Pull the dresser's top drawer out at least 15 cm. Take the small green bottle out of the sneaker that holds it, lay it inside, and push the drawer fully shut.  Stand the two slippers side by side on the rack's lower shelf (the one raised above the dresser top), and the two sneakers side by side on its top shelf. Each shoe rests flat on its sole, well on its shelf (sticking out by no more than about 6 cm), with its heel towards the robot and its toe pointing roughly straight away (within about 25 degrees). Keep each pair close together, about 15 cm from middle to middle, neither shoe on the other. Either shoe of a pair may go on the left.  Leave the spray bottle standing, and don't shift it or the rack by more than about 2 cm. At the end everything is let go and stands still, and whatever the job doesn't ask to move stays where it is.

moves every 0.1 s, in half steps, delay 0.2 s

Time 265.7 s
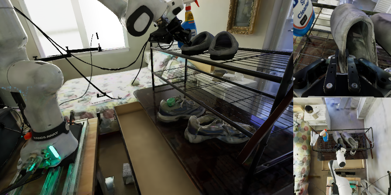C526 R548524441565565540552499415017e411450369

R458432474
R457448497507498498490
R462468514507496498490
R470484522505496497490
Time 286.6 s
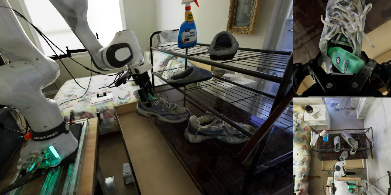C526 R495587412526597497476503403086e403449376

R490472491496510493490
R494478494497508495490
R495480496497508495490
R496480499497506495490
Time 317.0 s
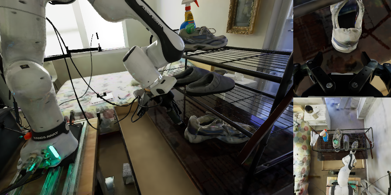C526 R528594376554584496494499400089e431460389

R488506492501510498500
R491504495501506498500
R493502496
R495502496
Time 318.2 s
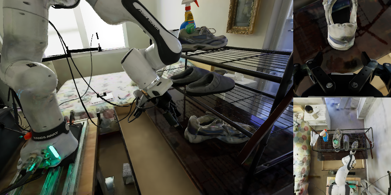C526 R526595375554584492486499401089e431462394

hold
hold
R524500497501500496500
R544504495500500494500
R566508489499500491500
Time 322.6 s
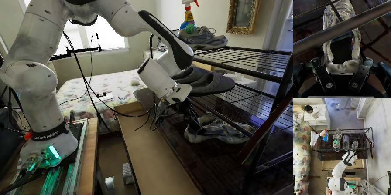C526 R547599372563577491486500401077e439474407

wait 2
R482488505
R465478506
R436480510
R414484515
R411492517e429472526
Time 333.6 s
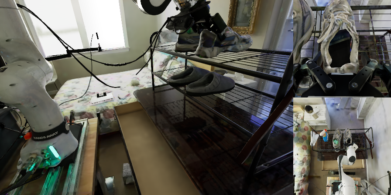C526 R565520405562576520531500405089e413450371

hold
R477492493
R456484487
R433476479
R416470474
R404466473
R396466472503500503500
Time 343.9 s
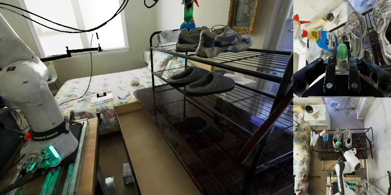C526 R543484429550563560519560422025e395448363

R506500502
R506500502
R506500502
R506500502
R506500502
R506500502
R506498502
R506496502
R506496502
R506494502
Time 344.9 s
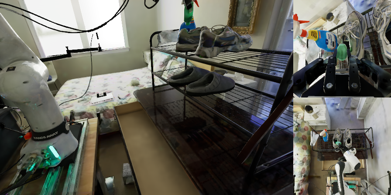C526 R543484429549563560519560422025e395448363

R495504490505504506490
R481516480509508513490
R461532465513514525490
R441548455519518535490
R440542463518514531490
R428546461520514531490
R422550461521516534490
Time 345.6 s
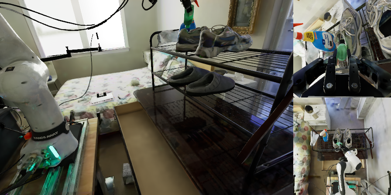C526 R542488425548565559507564424025e395448363

R426546467520514531490
R425552466520516531490
R422560468521518534490
R427556473520516531490
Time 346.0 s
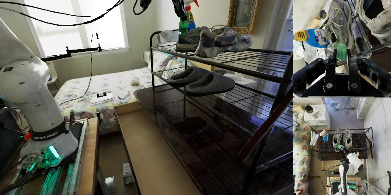C526 R536495419543568559492568428025e390448361

R427564473517518532490
R427568473517520534490
R430568476517518532490
R430574476515520532490
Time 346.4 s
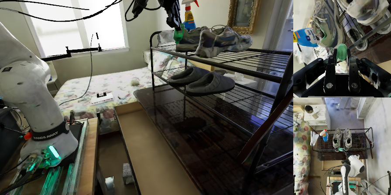C526 R529506413538571559473570434025e387449360

R429576478515520534490
R431576481515520534490
R432580483513520533490
R432582483513522533490
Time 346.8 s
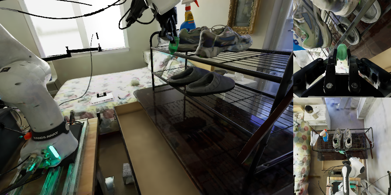C526 R524516409534574558458567439025e385449359

R434582484513522533490
R434584484513522533490
R436584484513522531490
R437584487513522531490
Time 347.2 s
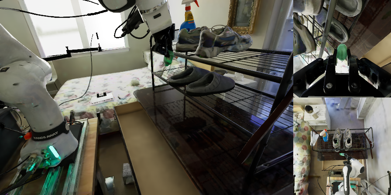C526 R517531405527578556440559446025e384449360

R441586486511522533490
R443588487511524533490
R448588486511524533490
R448590486511524533490
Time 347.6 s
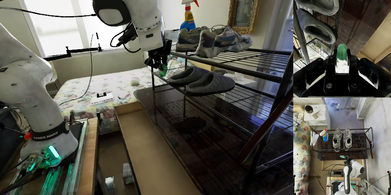C526 R511542402522580556429552453025e385449360

R450590485511524533490
R450590485511526533490
R450590485511526533490
R452590485511526533490
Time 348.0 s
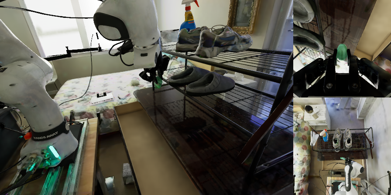C526 R505555399515582555417541462025e388448361

R452590485511526533490
R452590485511526533490
R452592485509526532490
R454590486509526532490
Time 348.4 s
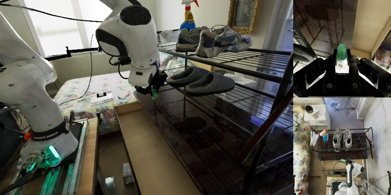C526 R499568395509582556408528473025e395448362

R454590486508526534490
R454592486508526534490
R454590486508526534490
R454592486511526533490
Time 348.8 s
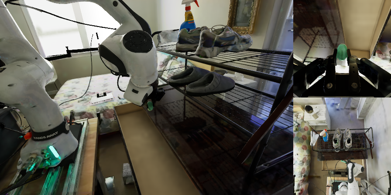C526 R493581392502582557402514483025e404449363

R458592487511528533490
R461586490511528531490
R473586494516532528490
R482588497520534525490
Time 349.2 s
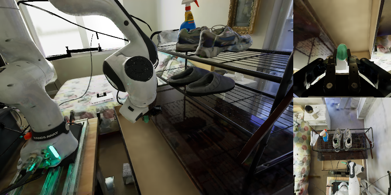C526 R488596388497581559400499496025e416451365

R492572498518530518490
R504572499521532513490
R515572505522536509490
R524578510524538505490
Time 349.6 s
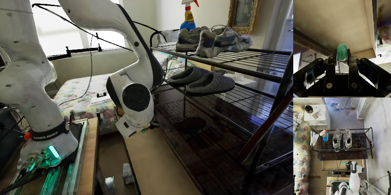C526 R484608387497577564402486511025e429456367

R526586512524538505490
R526590518520530504490
R524586524514522502490
R520568523510514501490
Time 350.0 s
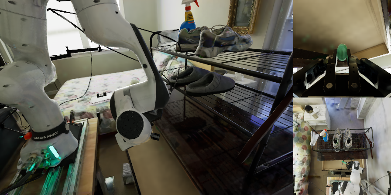C526 R487619387506571570406481528025e442464367

R518556524506508500490e551550497
R516542522505504497490
R516534517506504495490
R512526510504504495490
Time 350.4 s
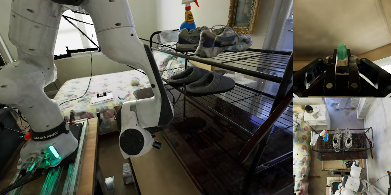C526 R489631391509568573408477532025e453474368

R508522507501504496490
R506518508
R506516508
R506516508
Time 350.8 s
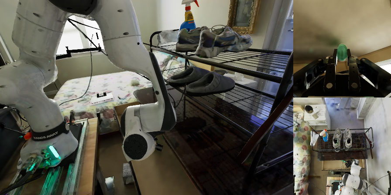C526 R491635392509568573408477532025e457478368

R504516507
R504518507
R501518504
R499516502
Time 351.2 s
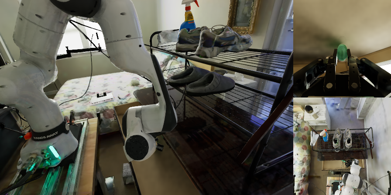C526 R492636393509567574408477532025e458479368

R498514501501504498518
R498514501501504498518
R498514501501504498518
R498510501501504498510
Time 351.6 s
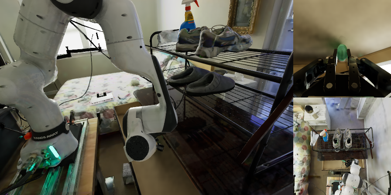C526 R492637394509567574408477532029e458480368

hold
hold
R502492499
R502492501
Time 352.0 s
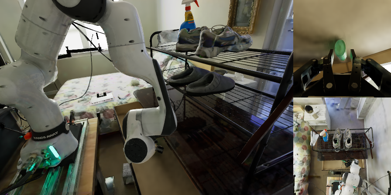C526 R491639394510567573409477534043e460482368

R500492500
R500492500
R500492500
R500492500
R500492500
R500492500
R498494501
R496496501
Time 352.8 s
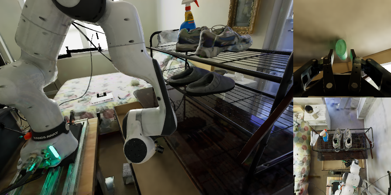C526 R492639394511567574409478534043e460482368

R494498500
R494498500
R494498500
hold
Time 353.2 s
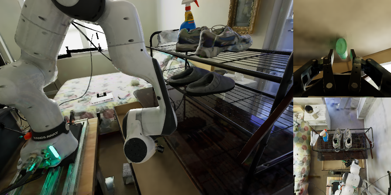C526 R492638394511567574409478534043e459481368

hold
hold
hold
hold
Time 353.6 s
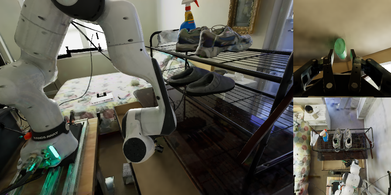C526 R492638394511567574409478534043e458480368

hold
R499476489
R498452479
R483424461499504502460
R467402450501506504460
R443414447501514509462
R428432449501520511471
R415452451502524513480
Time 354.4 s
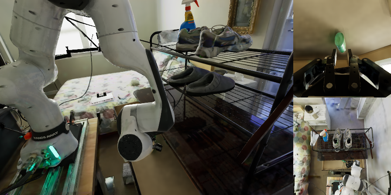C526 R490630388513567573409479536025e453474366

R434470469503518511489
R435478467502518513500
R433480465502520513500
R425480458502522513500
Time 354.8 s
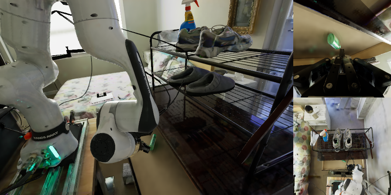C526 R479623381519567572414475545000e445466362

R440482463501518511500
R439482460501520511500
R436484457501522511500
R434486457500522513500
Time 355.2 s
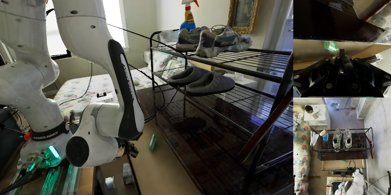C526 R469622376523568570421470554000e440463359

R436508457500528515500
R443528462499534516500
R463550472500532515500
R481566480500528515500
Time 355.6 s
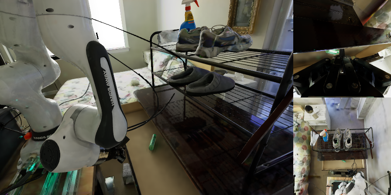C526 R458621370529568567432465564000e438462355

R509572492499516510500
R529574502498506508500
R550562507
R564550511
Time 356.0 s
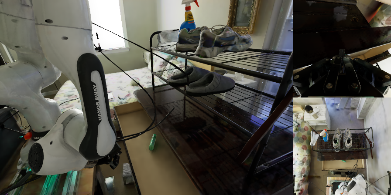C526 R456626369534569564442462572000e441465353

R579538516
R589532523
R601526525
R613526528
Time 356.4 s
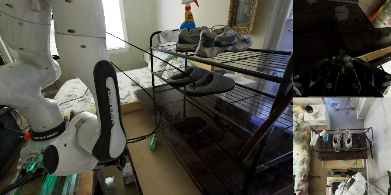C526 R463630371534569564442462572000e447469355

R616526529498500506500
R618528530498500506500
R595528523496502505500
R595530523496502507500
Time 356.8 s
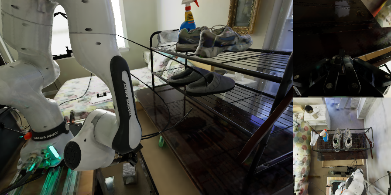C526 R477630376534568565441462571000e449470359

R597530524496502507500
R605532526496502507500
R588532521496502507500
R592532522496502507500
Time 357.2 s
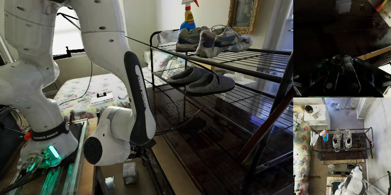C526 R487630380534568565441462571000e450471362

R588532521494502506500
R578534518494504506500
R573532516494504506500
R567532514494504505500
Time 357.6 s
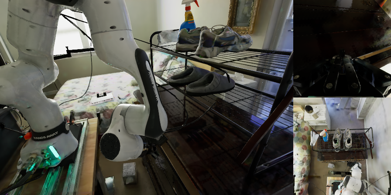C526 R497631383533568565441461571000e452473364

R553530510494504505500
R550530509496504505500
R546530508496504507500
R544530507494504506500
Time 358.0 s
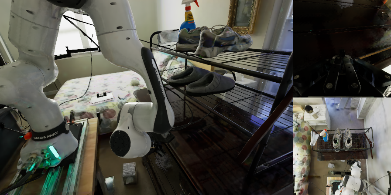C526 R503631385534568565441462571000e454474366

R540528506494502506500
R541528508494502506500
R541526508494502505500
R543526509494502505500
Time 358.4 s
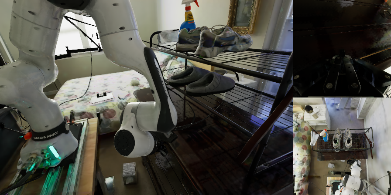C526 R505631386534568565441461571000e454475366

R545526510496502505500
R545524510496502505500
R545524510496502505500
R545522510
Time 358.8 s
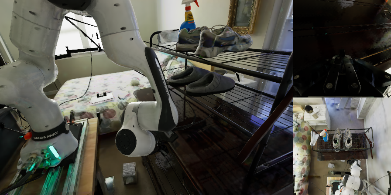C526 R506632386533569565441461571000e455475367

R545522510
R545520510
R545520510
R545520510
R545520510
R524516503
R505512497
R478504489497502503540
R451494481497502503540
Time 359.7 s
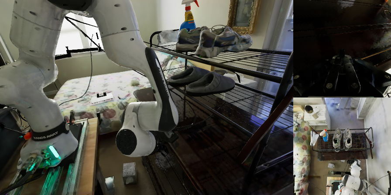C526 R506632386533569564442461571000e455475367

R444490479497502503540
R434458469498500501540
R431430464498500499540
R435410466499498498540
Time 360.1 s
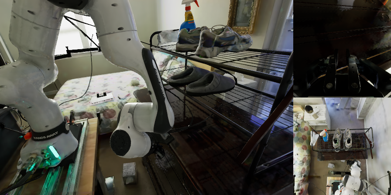C526 R500632384532570564443460572026e453474366

R439398467499498498540
R451408475499498498540
R460424481500500500533
R474452490499500502524
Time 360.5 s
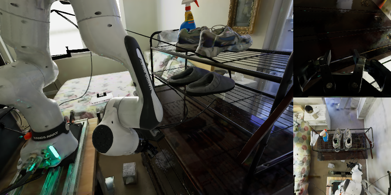C526 R492622379533570563442462572060e444465363

R483474493498500506516
R492492493496500505507
R494500492496500507500
R497504491496500507500
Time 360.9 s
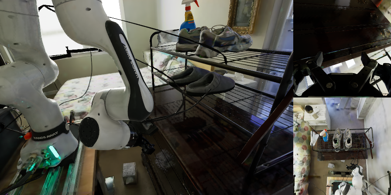C526 R488614378535568564442462572089e434459362

R497506491496500507500
R500504492496500505500
R504502495
R505500497
